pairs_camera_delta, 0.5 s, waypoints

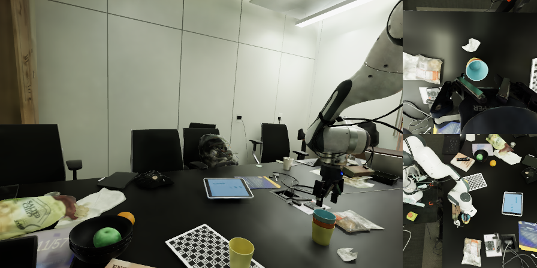R 496 281 778, -6 99 13, -90 0 -43, 88. Camera 511, 6 -99 -13

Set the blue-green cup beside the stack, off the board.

position x=-4 y=+52 z=+8
